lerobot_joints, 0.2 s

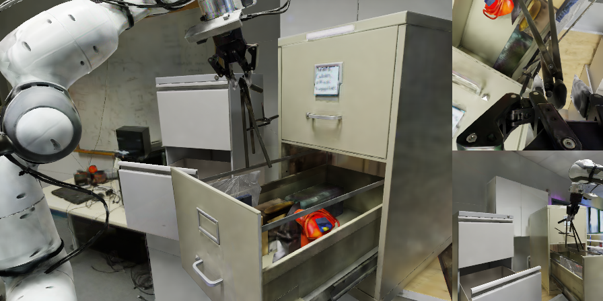R joints -25 -5 4 -64 2 80 -28, 491 -173 638, 36 -9 -93, -13 98 -14, 31. Camera -176 -545 642, 81 53 -24, 53 -84 -5
{"j1.pos": -24.9, "j2.pos": -5.1, "j3.pos": 4.5, "j4.pos": -64.1, "j5.pos": 2.0, "j6.pos": 80.4, "j7.pos": -27.9, "grip.pos": 39}

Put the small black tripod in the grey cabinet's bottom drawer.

{"j1.pos": -22.7, "j2.pos": -7.2, "j3.pos": 6.0, "j4.pos": -67.6, "j5.pos": 3.9, "j6.pos": 86.4, "j7.pos": -33.5, "grip.pos": 0}
